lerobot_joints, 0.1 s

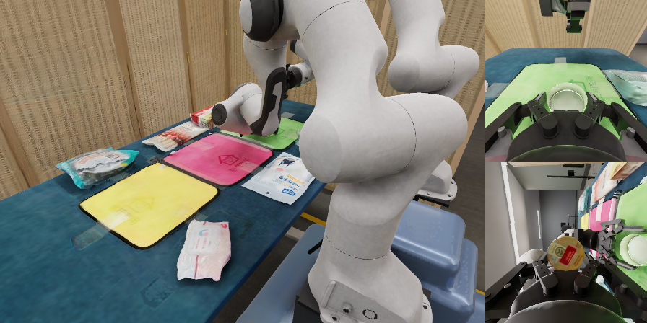R joints -31 37 -3 -109 63 72 -106, 500 -297 187, 2 100 -1, 1 -1 -100, 74. L joints -33 49 -4 -98 -103 134 99, 512 -276 17, 0 -89 -46, -100 0 0, 85. Camera -68 691 520, 51 -70 -50, -81 -59 0
{"right_j1.pos": -30.9, "right_j2.pos": 36.7, "right_j3.pos": -3.1, "right_j4.pos": -108.6, "right_j5.pos": 63.3, "right_j6.pos": 71.6, "right_j7.pos": -105.6, "right_grip.pos": 87, "left_j1.pos": -32.8, "left_j2.pos": 48.9, "left_j3.pos": -3.8, "left_j4.pos": -98.3, "left_j5.pos": -102.6, "left_j6.pos": 134.1, "left_j7.pos": 99.2, "left_grip.pos": 100}

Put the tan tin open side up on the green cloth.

{"right_j1.pos": -30.8, "right_j2.pos": 38.0, "right_j3.pos": -2.6, "right_j4.pos": -106.6, "right_j5.pos": 63.0, "right_j6.pos": 70.5, "right_j7.pos": -104.6, "right_grip.pos": 40, "left_j1.pos": -31.1, "left_j2.pos": 45.7, "left_j3.pos": -4.0, "left_j4.pos": -101.3, "left_j5.pos": -101.8, "left_j6.pos": 132.7, "left_j7.pos": 98.8, "left_grip.pos": 100}
